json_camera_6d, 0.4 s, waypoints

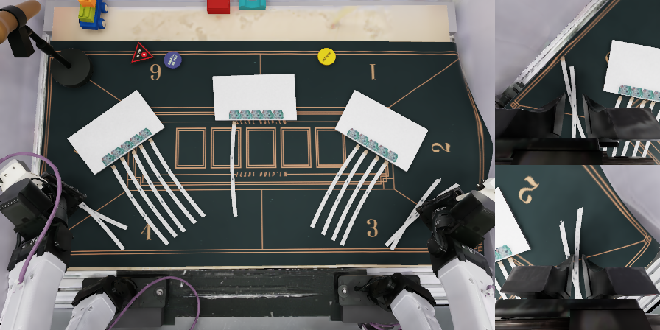R 467 105 788, 50 -31 81, 61 79 -8, 20. L -443 74 761, -47 -35 81, 69 -72 9, 36. Camera 813, 1 -12 -99
{"right": {"position": [0.467, 0.105, 0.788], "rotation": [0.612, -0.533, -0.585, 0.611, 0.788, -0.079], "gripper": 0.020}, "left": {"position": [-0.443, 0.074, 0.761], "rotation": [-0.550, -0.596, -0.586, 0.688, -0.721, 0.088], "gripper": 0.036}}

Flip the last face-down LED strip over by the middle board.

{"right": {"position": [0.466, 0.106, 0.790], "rotation": [0.607, -0.539, -0.584, 0.615, 0.784, -0.084], "gripper": 0.019}, "left": {"position": [-0.451, 0.072, 0.777], "rotation": [-0.576, -0.572, -0.584, 0.654, -0.751, 0.091], "gripper": 0.018}}
